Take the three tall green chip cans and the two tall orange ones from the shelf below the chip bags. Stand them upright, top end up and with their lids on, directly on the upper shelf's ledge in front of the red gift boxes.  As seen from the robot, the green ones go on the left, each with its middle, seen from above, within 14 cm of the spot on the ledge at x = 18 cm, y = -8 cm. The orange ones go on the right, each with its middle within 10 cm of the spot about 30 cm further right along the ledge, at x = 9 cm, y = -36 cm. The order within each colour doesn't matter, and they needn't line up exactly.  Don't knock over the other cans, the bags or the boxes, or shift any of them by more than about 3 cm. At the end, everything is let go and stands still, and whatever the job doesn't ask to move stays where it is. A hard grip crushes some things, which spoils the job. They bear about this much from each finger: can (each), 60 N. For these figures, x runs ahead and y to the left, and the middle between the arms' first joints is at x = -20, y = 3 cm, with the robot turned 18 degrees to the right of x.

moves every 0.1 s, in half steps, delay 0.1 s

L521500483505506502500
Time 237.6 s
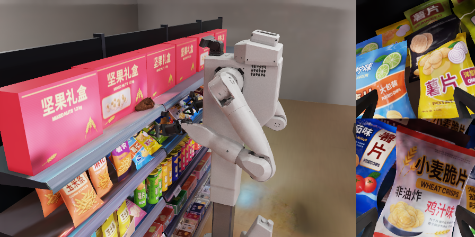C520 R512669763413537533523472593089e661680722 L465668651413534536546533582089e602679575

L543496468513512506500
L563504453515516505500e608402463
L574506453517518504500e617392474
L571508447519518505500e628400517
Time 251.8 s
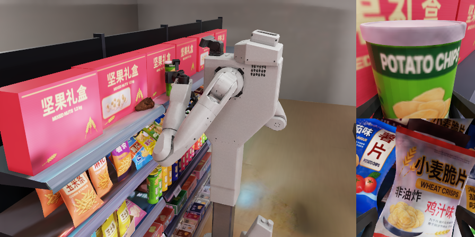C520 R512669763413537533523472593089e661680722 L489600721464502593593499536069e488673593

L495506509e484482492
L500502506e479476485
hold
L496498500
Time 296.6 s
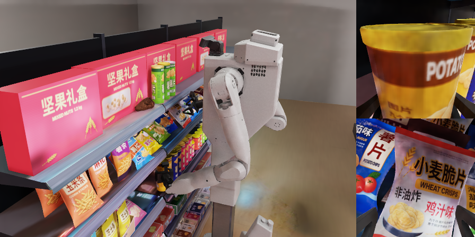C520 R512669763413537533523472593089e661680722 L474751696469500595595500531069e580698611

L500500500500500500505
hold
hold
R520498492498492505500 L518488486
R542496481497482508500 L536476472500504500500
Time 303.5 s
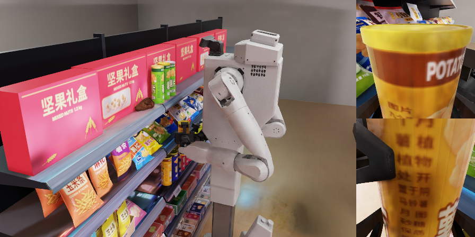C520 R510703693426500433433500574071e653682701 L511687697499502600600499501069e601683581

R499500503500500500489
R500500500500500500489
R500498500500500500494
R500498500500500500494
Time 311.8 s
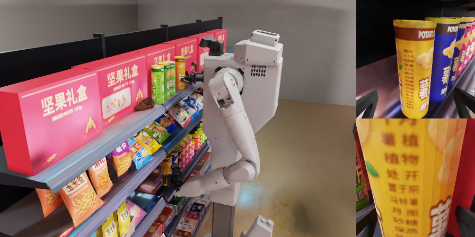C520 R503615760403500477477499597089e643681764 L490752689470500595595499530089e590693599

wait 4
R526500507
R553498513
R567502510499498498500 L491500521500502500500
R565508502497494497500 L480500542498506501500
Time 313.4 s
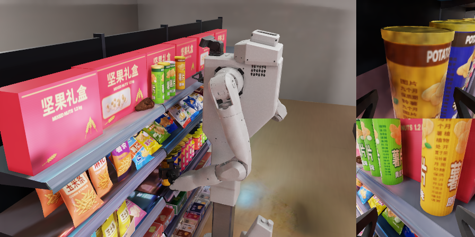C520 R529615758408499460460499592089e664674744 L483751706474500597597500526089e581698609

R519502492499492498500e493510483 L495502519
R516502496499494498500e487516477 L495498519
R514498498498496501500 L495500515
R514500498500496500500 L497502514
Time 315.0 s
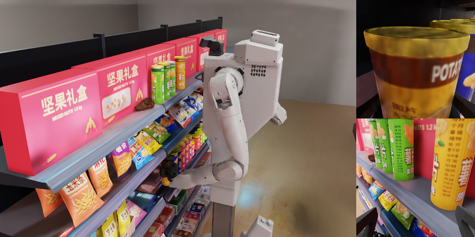C520 R535616755411500454454500589089e662677738 L482752713474500597597499526068e578699612

L500500500500500500494
L500500500500500500505
hold
hold
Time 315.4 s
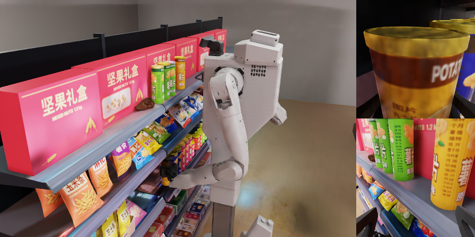C520 R535616755411500454454500589089e662677737 L482752713474500597597499526068e579699611

R497524486500496500500 L516488487
R495550472 L531476476
R495564465499494498500e507502432 L549478465500502500500
R495562467e500508425 L556488462
R492556471497498503500 L557490464500504500500
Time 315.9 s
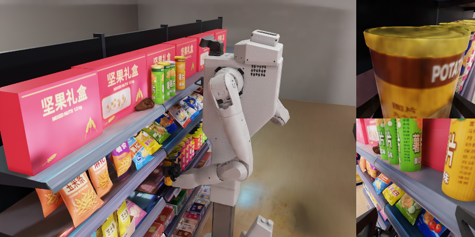C520 R534626750414501450450499586089e664676730 L488749708475501597597499525068e584697607

R494558470498496501500 L555488465
R496564469e499500434 L554482467503504501500
R495562467500496500500e489506429 L554478467
R494556468497498503500 L550468469503504501500
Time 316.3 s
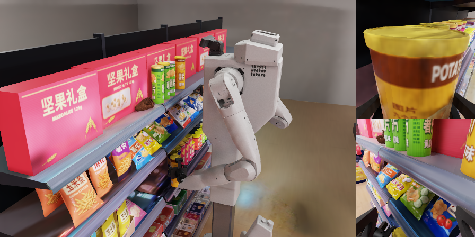C520 R533638743415502447447499585089e665676719 L499747702477502597597499523068e592693600

R492558471498496501500 L547462472503506501500
R496562469e493498445 L540452477501506502500
R495562467498496501500e485502437 L531446481500506500500
R492558469496498502500 L523438488500506500500
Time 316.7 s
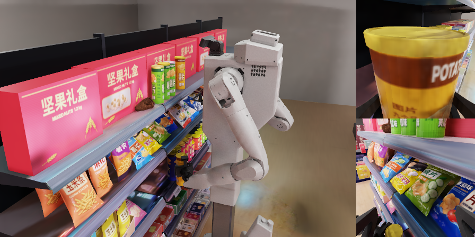C520 R532650737417501444444499583089e664676709 L508740697481501598598499519068e599688593

R492560469498496501500 L517436493503508501500
R496562469e497494465 L510432498503506501500
R495562467500496500500e494494464 L503430501501506502500
R493560466 L501430502501506502500e496490469
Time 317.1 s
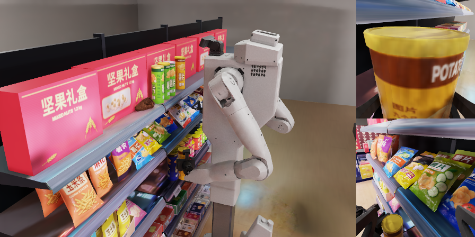C520 R530662730419500442442499581089e663676701 L510728696485501599599498515068e602684587

R493560466498496501500 L502430504503508501500e491492467
R495562467499496498500 L503432501503508501500
R494562468499496498500 L503430503503506501500
R493560466498496501500 L502430506503506501500
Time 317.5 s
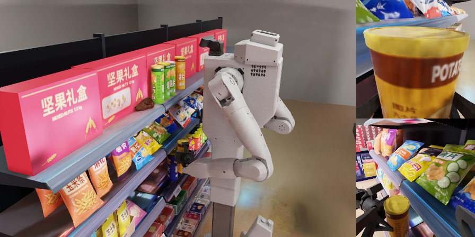C520 R529675724421501439439499579089e662675696 L510716695489502599599499511068e601683582

R493560466498496501500 L504432505500508500500
R493562466500494500500e503500507 L504432505500508500500
R493560466e504502516 L502428506503506501500
R494556470500496500500 L502434504503506501500
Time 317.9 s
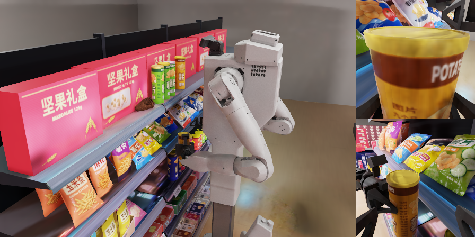C520 R528687716423500436436500577089e662675695 L511704697494502600600498506068e600682579

R495546476500496500500 L501444502503506501500e483498479
R494538481 L501454502e481498480
R495520489 L501470502
R495516489e503502514 L499474503503502501500
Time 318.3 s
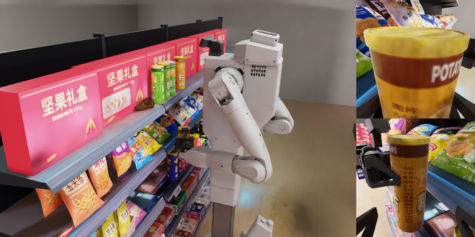C520 R527696712425501434434500575089e662675696 L511695697497502600600499503068e598681576

R495516489501498502500e502502516 L499474503
R499518487 L499472503
R498516494 L499474503503502501500
R497512493 L499478503
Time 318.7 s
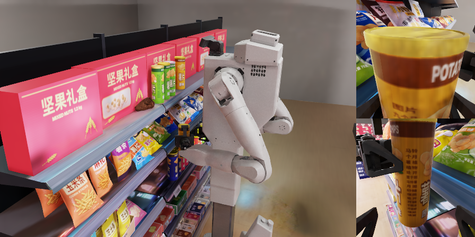C520 R527699710425500434434500575089e662675698 L511691697498501600600498502068e597681575

R496512491 L499478503
R495510489501498502500e500504511 L502476504501502502500
R494510491e501504513 L502478504
R497506497 L501484502
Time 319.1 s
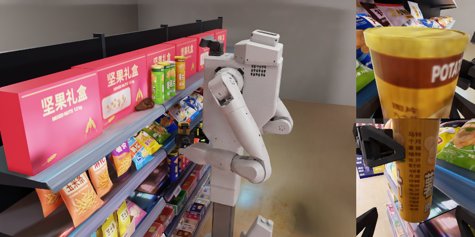C520 R526702708426500433433500574089e661676698 L511688697499502600600498501068e596682575

L501490502
L501494502
L501494502
L500494500
L500496500
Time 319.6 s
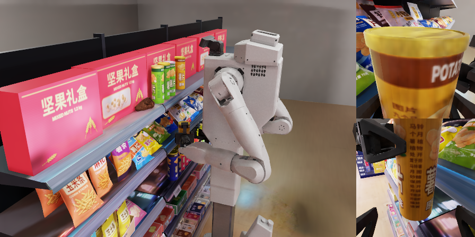C520 R526703708426500433433500574089e661676699 L511687697499502600600499501068e596682575

hold
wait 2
R479498480
R456498460
R465496467
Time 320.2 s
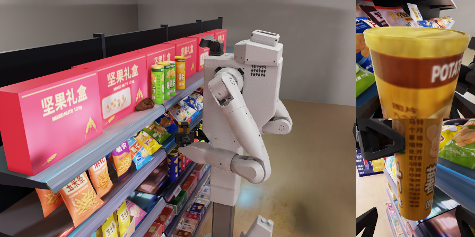C520 R524703706426501433433499574089e661677699 L511687697499501600600499501068e596682575

R468496474e485512506
R469502478e491512515
R471504471
R481500484
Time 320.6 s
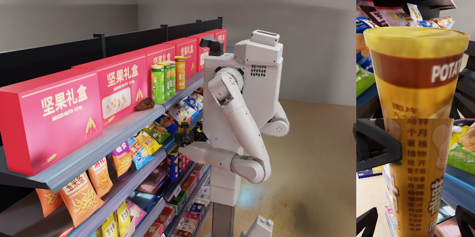C520 R517702700426500433433499574089e657679698 L511687697499501600600499501068e596682575

R482500488
R483502485e494506513
R484502483e496508517
R488500487
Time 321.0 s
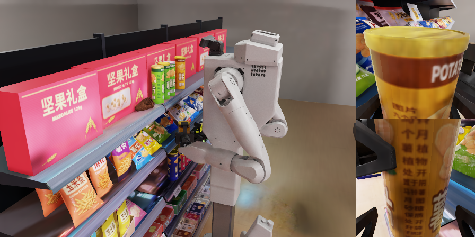C520 R513702696426500433433499574089e655681698 L511687697499501600600499501068e596682575

R489504494
R487502490
R488500487
R489500489e496506512
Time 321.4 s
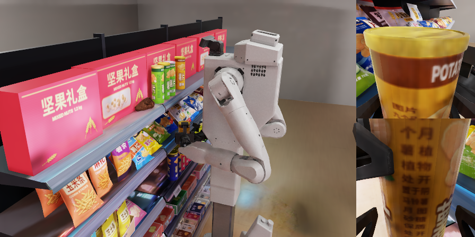C520 R511702695426500433433498574089e654682700 L511687697499501600600499501068e596682575

R493502492497500499494e499504513
R498504496499498498494
R501502502499500498489
R501500502499500498489
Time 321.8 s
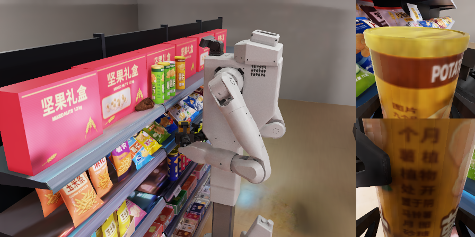C520 R510702693426500433433499574081e653683701 L511687697499501600600499501068e596682575

R503500501499500498489
R501500502500500500489
R500500500500500500489
R500500500500500500489
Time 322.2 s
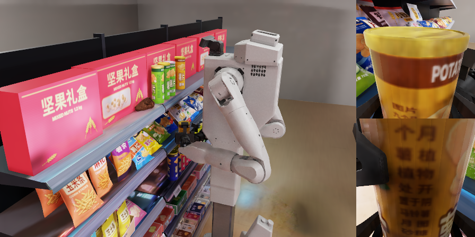C520 R510702693426500433433499574069e653683701 L511687698499501600600499501068e596682575

R502500499500500500494
R500500500500500500494
R500500500500500500494
R500500500500500500505
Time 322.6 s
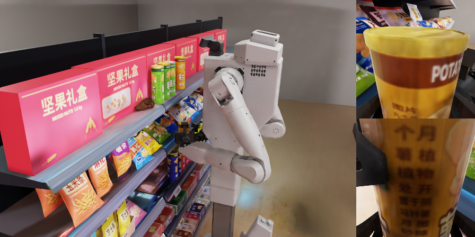C520 R510702693426500433433499574068e653683701 L511687698499501600600499501068e596682575

hold
hold
L500500500500502500523
L500498500500502500523
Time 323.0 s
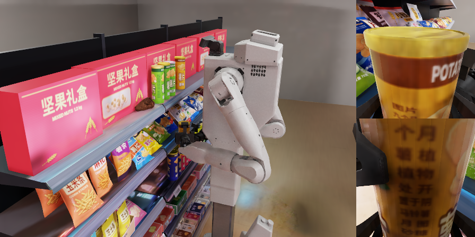C520 R510703693426500433433500574068e653683701 L511687698499501600600499501075e596682575

L498502501500500500515
L500504500
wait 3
L500502472
L500502446
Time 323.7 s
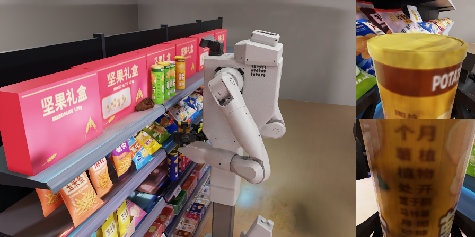C520 R510703693426501433433500574068e653683701 L511686697499500600600499501089e596681574

L504504429
L509504432
R506476515 L507502448
R513452532498502501500 L505504464
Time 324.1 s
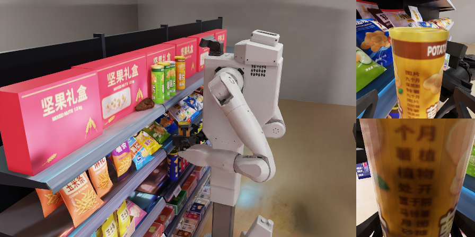C520 R510703694426501433433500574068e653682701 L510686684499500600600499501089e598676567

R515440543501504502500 L504500477
R518444538500504500500e526488528 L503500480e498486479
R518446534e527488530 L504500488e496490484
R519446536502502499500 L502500495
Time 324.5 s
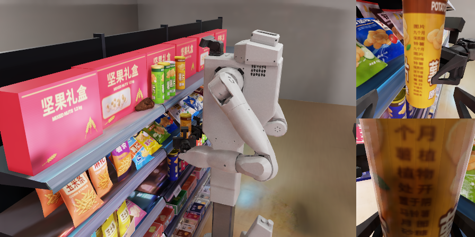C520 R513691702424500435435500576068e657681704 L511687680499500600600498501089e599673563

R517446541502504499500
R517442536
R519444536500502500500
R517444536500504500500
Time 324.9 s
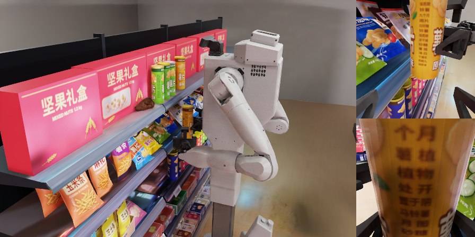C520 R516680710422500437437500578068e660679708 L511687679500501600600499500089e599672562

R517446536
R516444534500502500500
R517446536
R517444536500504500500
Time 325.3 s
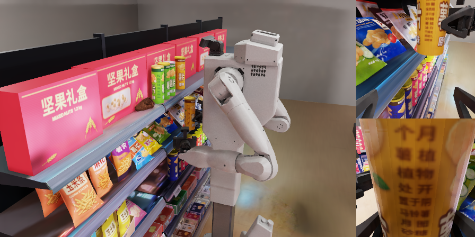C520 R519669718421500439439500579068e662678711 L511687679500501600600499500089e599672562

R517444536
R517444536500502500500
R515446537502502499500
R514444535502504499500e487510499
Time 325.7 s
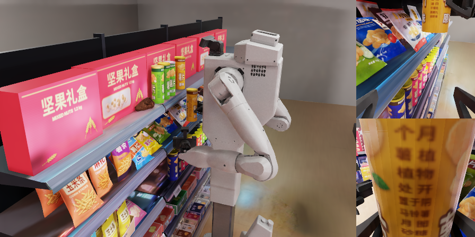C520 R522657726419500441441500581068e663677714 L511687679500501600600499500089e599672562

R514442535e479516496
R512440536498504501500
R513442538
R515444537501502502500
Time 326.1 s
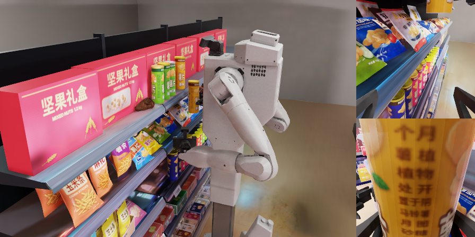C520 R525646734418501443443501582068e660680715 L511687679500501600600499500089e599672562

R513444538501502502500e471522520
R512444536500504500500e467524520
R511440539
R513440538501504502500
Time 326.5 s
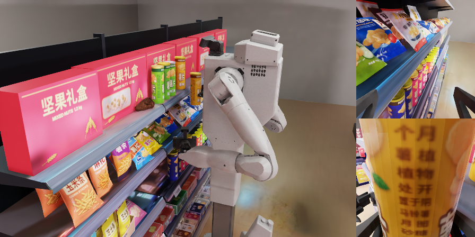C520 R528635742416500445445501584068e656683720 L511687679500501600600499500089e599672562

R513444538
R513444538502502499500
R513444538502502499500
R513442538501504502500
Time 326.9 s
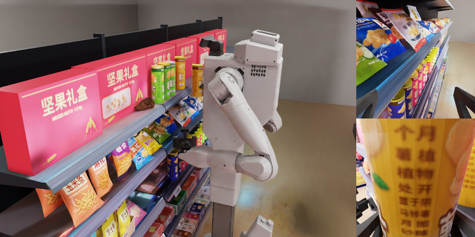C520 R532623750415500448448501585068e651686729 L511687679500501600600499500089e599672562

R509444539501504502500
R505446543500506500500e494488580
R487454553502510499500e501480588
R474470558503514497500
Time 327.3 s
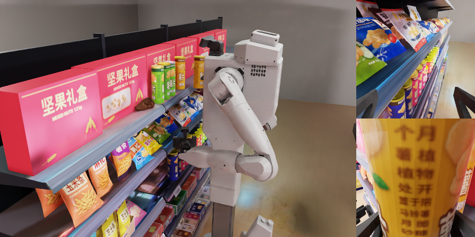C520 R533611757413499451451500587068e646687741 L511687679500501600600499500089e599672562

R459486558502516499500
R453492554501518502500e491488553
R445504550500518500500e505480550
R447512545501516497500
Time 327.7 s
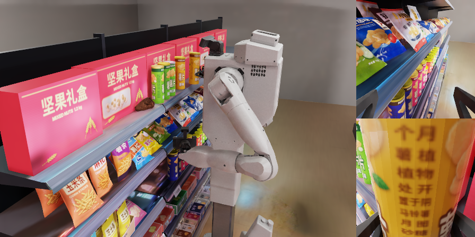C520 R525608768408499462462499592068e644685753 L511687679500501600600499500089e599672562

R466508527499510498500
R472502526501510502500e505486528
R469504530500512500500e514478535
R467510526501510497500
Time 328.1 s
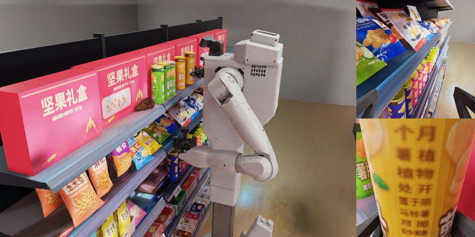C520 R518609774405499470470500595068e643683759 L511687679500501600600499500089e599672562

R477508522501508497500
R483508518501506502500
R486512514e520482513
R489514515500504500500e528476515
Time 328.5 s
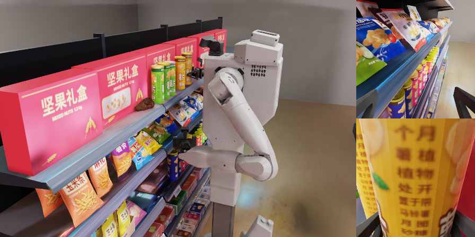C520 R513610776404499474474500596068e644681763 L511687679500501600600499500089e599672562

R492520512500504496500
R492516512
R490514513500504500500
R491514515
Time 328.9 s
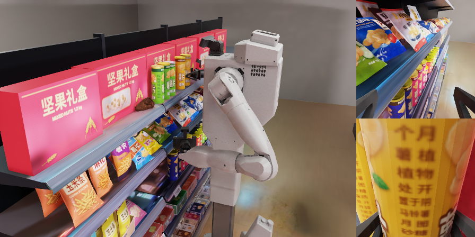C520 R512613777403500475475500597068e647678765 L511687679500501600600499500089e599672562

R494510513e513490506
R497504510e513490506
R499504507
R499504507
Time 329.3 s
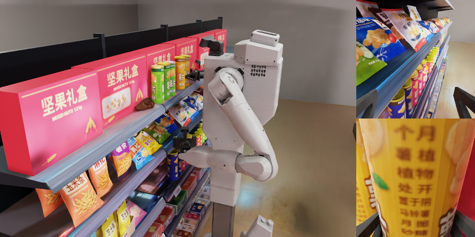C520 R511614778403499476476500597068e648677765 L511687679500501600600499500089e599672562

R499504507
R500504506
R500504506
R500504506
R500502504
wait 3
R498502501500502500522
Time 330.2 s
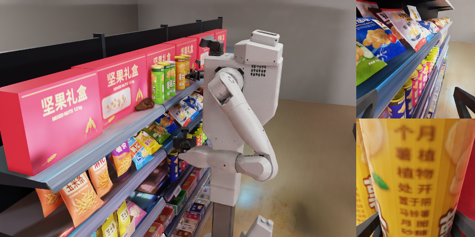C520 R511614779403499476476500597068e648677765 L511687679500501600600499500089e599672562

R498502501500502500522
R499500498500500500514
hold
hold
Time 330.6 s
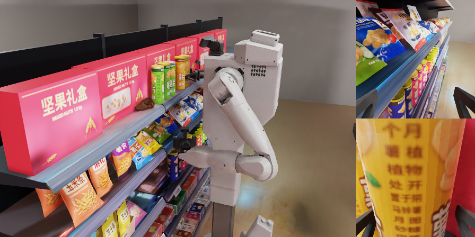C520 R510615779403500477477500597089e649677765 L511687679500501600600499500089e599672562

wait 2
R528500506
R557500512
R565504517
R552508507
R541504505
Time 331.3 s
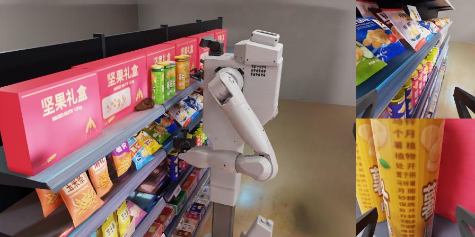C520 R520615782403500477477499597089e655676759 L511687679500501600600499500089e599672562

R523502504
R520500501
R522500500
R523498504
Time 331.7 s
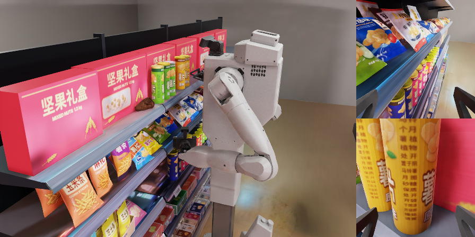C520 R525615783403500477477500597089e658675754 L511687679500501600600499500089e599672562

R518502501
R516500502
R516500502
R516498502e497508482
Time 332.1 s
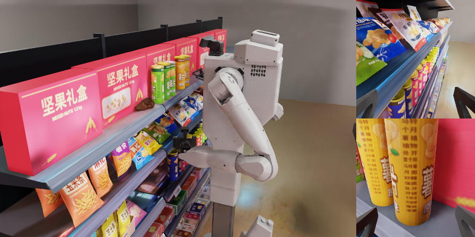C520 R529615784403500477477500597089e660675751 L511687679500501600600499500089e599672562

R513500501e495510483
R507500501
hold
hold
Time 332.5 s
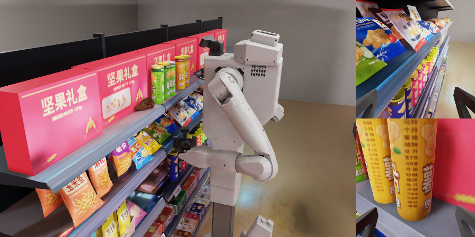C520 R531615784403500477477501597089e660676748 L511687679500501600600499500089e599672562

hold
hold
hold
hold
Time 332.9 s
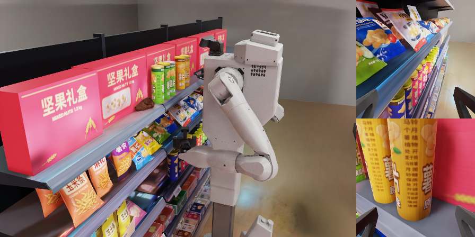C520 R531615784403500477477500597089e660676748 L511687679500501600600499500089e599672562

hold
hold
hold
hold
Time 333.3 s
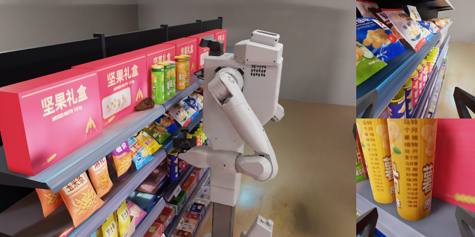C520 R531615784403500477477500597089e660676748 L511687679500501600600499500089e599672562

hold
hold
hold
hold
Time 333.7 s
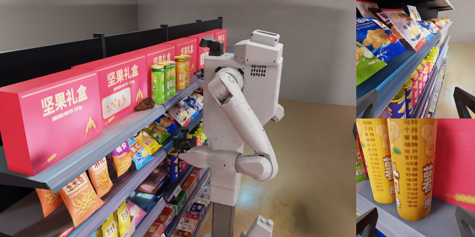C520 R531615784403500477477500597089e660676748 L511687679500501600600499500089e599672562

done
